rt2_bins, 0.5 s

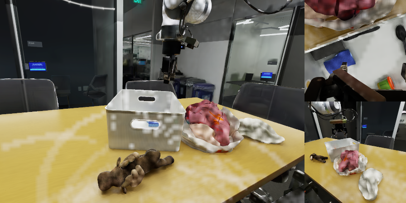R 604 198 243, 1 -3 -100, -71 71 -3, 87. Camera 20 549 334, 87 -41 -26, -41 -91 6

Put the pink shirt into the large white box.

0 113 85 127 128 128 93 0
